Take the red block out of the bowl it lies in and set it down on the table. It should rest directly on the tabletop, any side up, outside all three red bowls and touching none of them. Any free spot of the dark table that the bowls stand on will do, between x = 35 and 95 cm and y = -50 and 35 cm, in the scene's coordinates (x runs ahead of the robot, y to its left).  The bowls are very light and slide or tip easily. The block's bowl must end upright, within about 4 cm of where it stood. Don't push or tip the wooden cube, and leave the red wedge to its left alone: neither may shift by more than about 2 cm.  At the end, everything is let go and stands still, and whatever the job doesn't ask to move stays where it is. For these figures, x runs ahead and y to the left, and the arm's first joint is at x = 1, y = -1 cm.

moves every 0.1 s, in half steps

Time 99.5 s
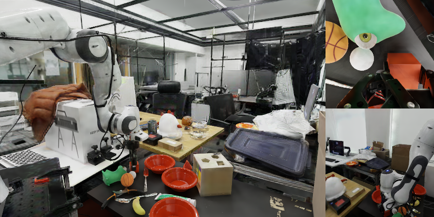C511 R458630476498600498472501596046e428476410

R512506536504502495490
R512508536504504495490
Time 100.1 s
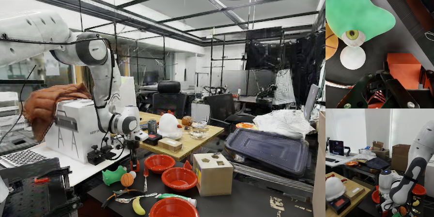C511 R458631480499600500474500596046e427478411

R509500509
R505500503
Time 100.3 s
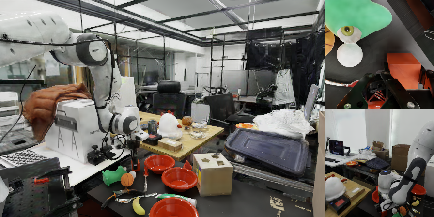C511 R459631481500600500474500596046e427479411

hold
hold
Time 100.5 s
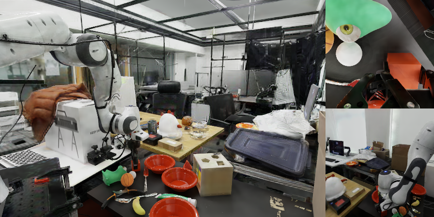C511 R459631481500600500474500596046e427479411

R500500496
R500500496
R500500496
R500500496
R500500496
R500500496
R500500496
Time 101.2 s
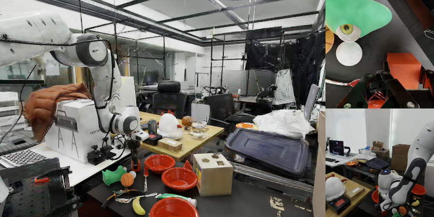C511 R459631481500600500473500596046e427479411

R500500496499500502525
R498500495499500502525
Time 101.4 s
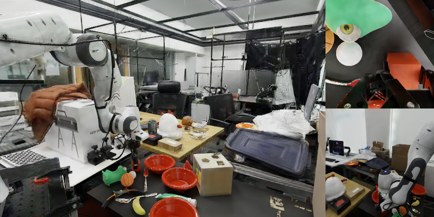C511 R460631481500600500474500596049e427479411

R498500495499500502525
R497498496499500502518
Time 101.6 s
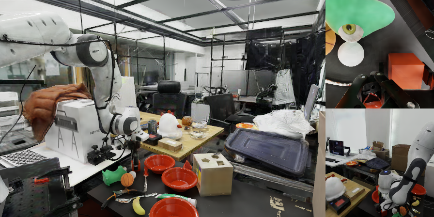C511 R460632480500600500474500597066e427479411

R496496503500500500508
R495492506
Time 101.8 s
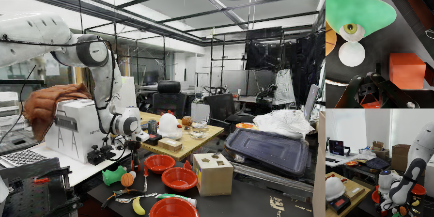C511 R460632480500600500474500597070e427480411

R495492506
R495492506
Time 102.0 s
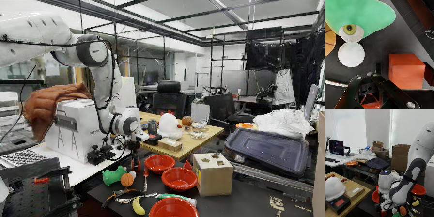C511 R460632480500600500474500597070e427480411

R496494505
R498494504
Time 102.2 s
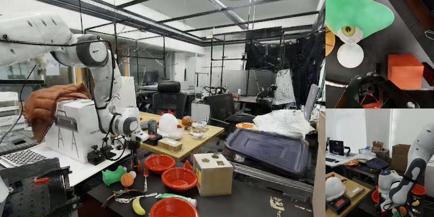C511 R459632480500600500474500597070e427479411

R499494502
R502494501
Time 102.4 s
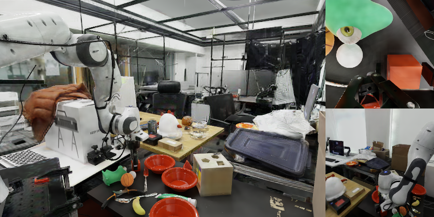C511 R459631481500600500474500596070e427479411

R503478499
R502462496
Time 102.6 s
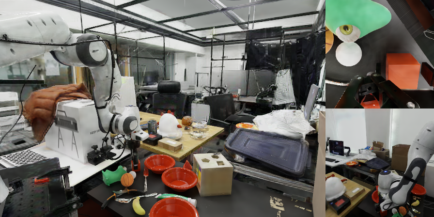C511 R460630482500600501473499596070e427479411

R501428494
R497400488
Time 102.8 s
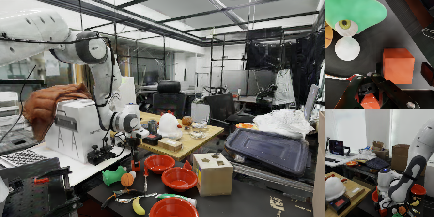C511 R460628483501600502473499596070e427477411

R492376483
R489360477494500504500
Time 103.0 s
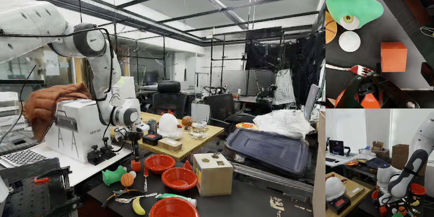C511 R461620484502600502473498596070e426471410

R484394473494500504500
R482434472496502505500
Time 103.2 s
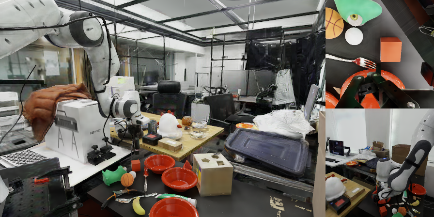C511 R462610484502600502473499596070e425464408

R481474469496502505500
R484500473497502505500
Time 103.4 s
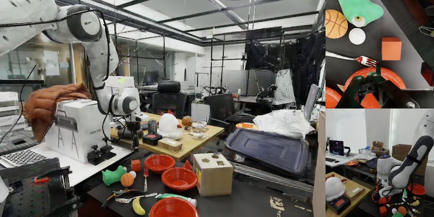C511 R461606483502600501473500596070e424460406

R486508478497502505500
R490506484
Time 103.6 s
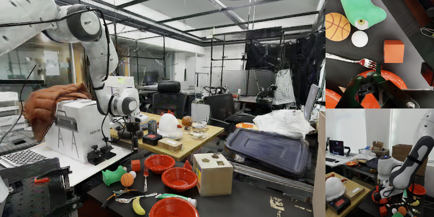C511 R460607481501600500473500596070e424460406

R494500493
R496498498
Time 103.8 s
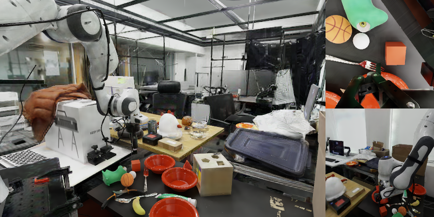C511 R460608480501600500474500596070e425459406

R497496501
R499496502
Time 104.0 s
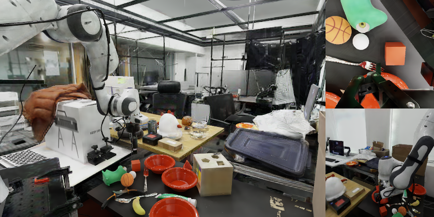C511 R459607481500600500474500597070e425459406

hold
hold
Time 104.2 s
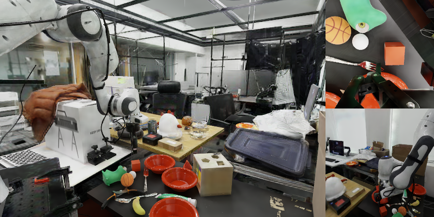C511 R459607481500600500474500597070e425459406

hold
hold
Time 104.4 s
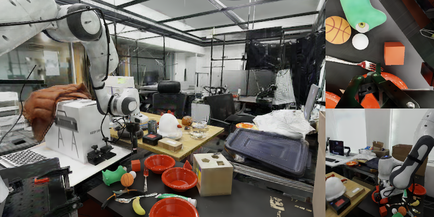C511 R459607481500600500474500597070e425459406

hold
hold
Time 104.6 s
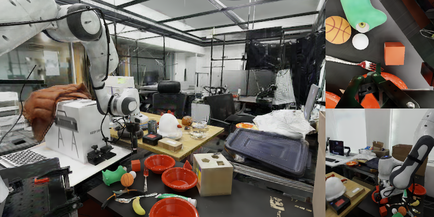C511 R459607481500600500474500596070e425459406

hold
hold
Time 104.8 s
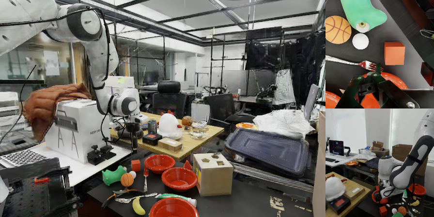C511 R459607481500600500474500596070e425459406

hold
hold
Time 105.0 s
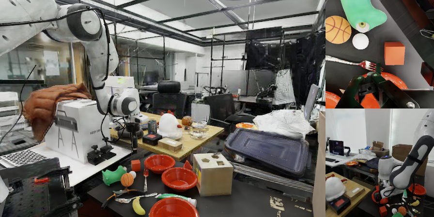C511 R459607481500600500474500596070e425459406

hold
hold
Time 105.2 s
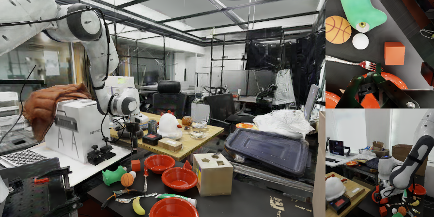C511 R459607481500600500474500596070e425459406

hold
hold
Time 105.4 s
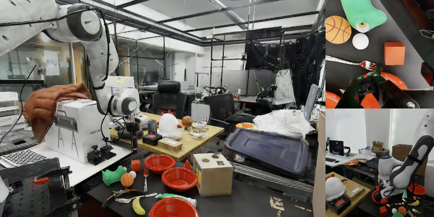C511 R459607481500600500474500596070e425459406

hold
hold
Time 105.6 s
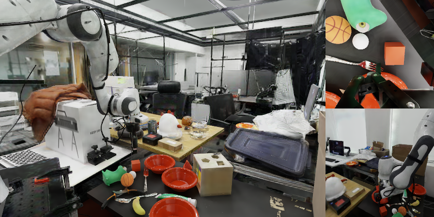C511 R459607481500600500474500596070e425459406

done
